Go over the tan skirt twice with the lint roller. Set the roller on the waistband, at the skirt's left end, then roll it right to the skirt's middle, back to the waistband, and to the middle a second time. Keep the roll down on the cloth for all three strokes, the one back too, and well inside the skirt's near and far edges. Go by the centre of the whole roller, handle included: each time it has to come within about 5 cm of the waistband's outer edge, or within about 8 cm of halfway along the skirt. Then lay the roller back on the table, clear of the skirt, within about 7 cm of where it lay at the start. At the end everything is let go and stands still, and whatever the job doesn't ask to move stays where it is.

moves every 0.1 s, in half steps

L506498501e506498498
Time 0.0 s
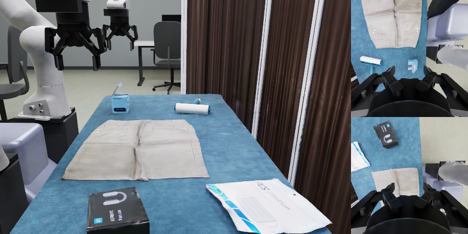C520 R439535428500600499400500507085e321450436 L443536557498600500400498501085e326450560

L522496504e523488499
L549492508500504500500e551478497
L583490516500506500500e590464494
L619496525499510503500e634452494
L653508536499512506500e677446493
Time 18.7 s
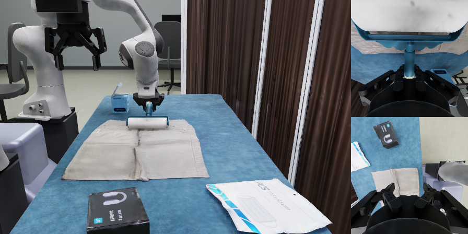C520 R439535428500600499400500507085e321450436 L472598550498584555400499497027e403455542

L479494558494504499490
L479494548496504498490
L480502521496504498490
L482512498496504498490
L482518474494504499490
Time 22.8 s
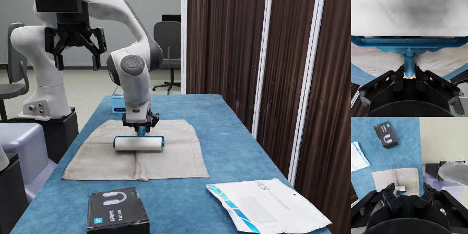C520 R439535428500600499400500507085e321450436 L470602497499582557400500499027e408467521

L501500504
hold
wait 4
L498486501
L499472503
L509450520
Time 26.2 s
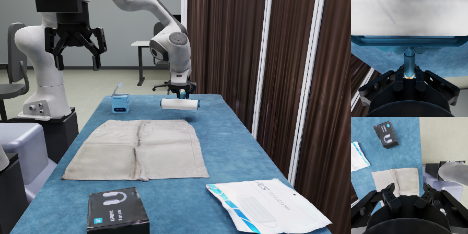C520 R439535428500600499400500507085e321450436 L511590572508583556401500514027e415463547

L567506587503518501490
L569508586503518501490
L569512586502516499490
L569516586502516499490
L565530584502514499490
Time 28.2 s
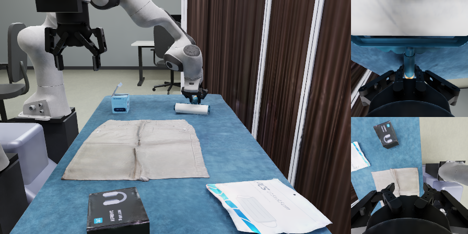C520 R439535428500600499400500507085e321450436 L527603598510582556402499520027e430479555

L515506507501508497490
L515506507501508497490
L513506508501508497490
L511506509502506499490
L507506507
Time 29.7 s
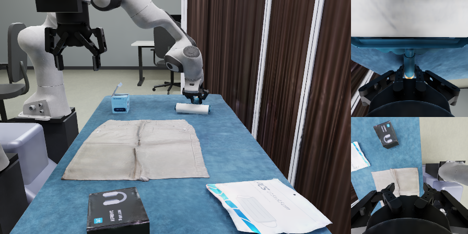C520 R439535428500600499400500507085e321450436 L529605599513582556403500523031e431480556

L498498501500500500523
L498498501500500500517
L498498501500500500505
hold
hold
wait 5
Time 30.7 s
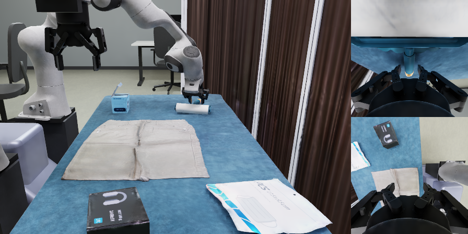C520 R439535428500600499400500507085e321450436 L529605599513582556403500523051e431480556

L497484495500500500517
L495472489500500500517
L489446476500500500533
L482422466500500500522
L472406456499500503517
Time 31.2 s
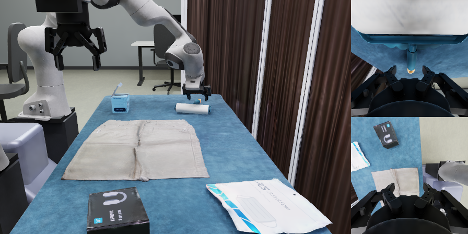C520 R439535428500600499400500507085e321450436 L530601598515582555403501523077e430478556

L461398449501500504507
L452400448
L447406451
L447426458497498507500
L450444466497498507500
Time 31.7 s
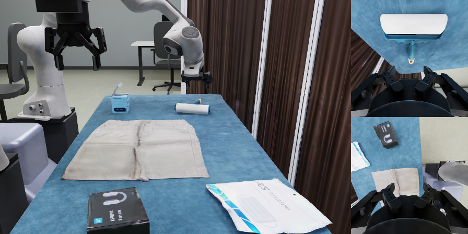C520 R439535428500600499400500507085e321450436 L529584591516581557403502524084e421468554

L455468477497498507500
L462488483496498508500
L465498488496498508500
L468502488496498508500
L470500489496498505500
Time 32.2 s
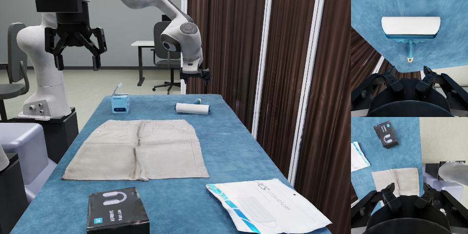C520 R439535428500600499400500507085e321450436 L527580590515581557403502524084e418465554

L470500489496498505500
L475498488496498505500
L480496489
L488494493
L496496498
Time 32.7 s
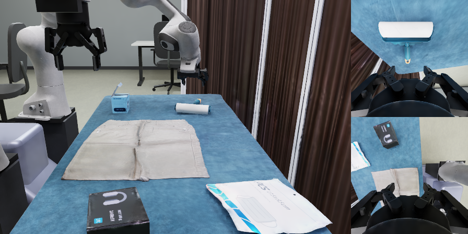C520 R439535428500600499400500507085e321450436 L523579588513582555403500524084e417463553

hold
L502502503
L502504503
L502504503
L505504504
L505502504
L504502502
L506502501
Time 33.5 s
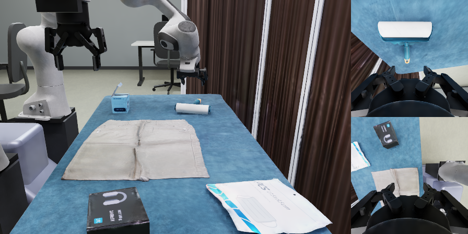C520 R439535428500600499400500507085e321450436 L523579588513582555403500523084e416463554

L504502499
L504504499
L504504499
L504502499
L504502499
L504502499
L504502499
L506502501
L506502501
L506500501
L506500501
L507500500
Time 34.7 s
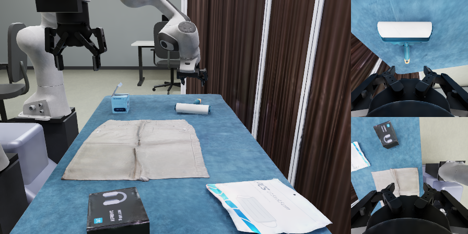C520 R439535428500600499400500507085e321450436 L523580588513582555403499523084e417463553

done
